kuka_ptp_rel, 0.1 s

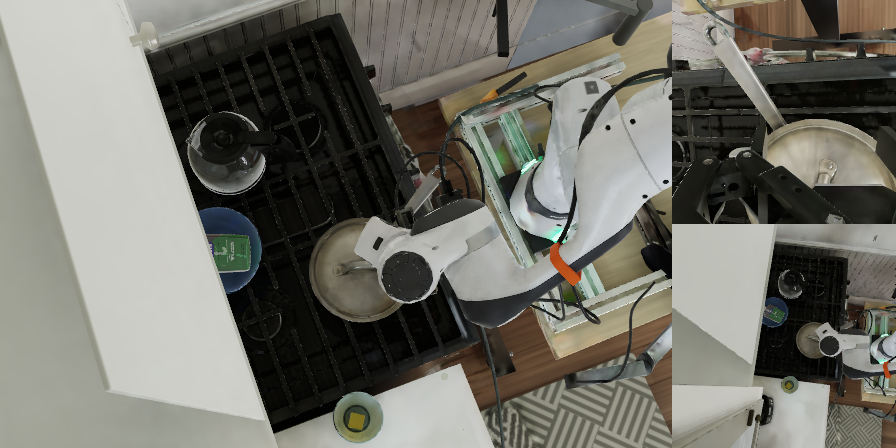R joints -17 -29 28 -148 0 106 12, 313 27 230, -25 -25 -94, 5 96 -27, 82. Camera 559 264 1640, -9 -23 -97, -93 37 0

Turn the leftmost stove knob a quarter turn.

PTP_REL {A1 3.44, A2 2.32, A3 -1.18, A4 -2.21, A5 -1.58, A6 2.46, A7 2.80}
GRIP(81.8)
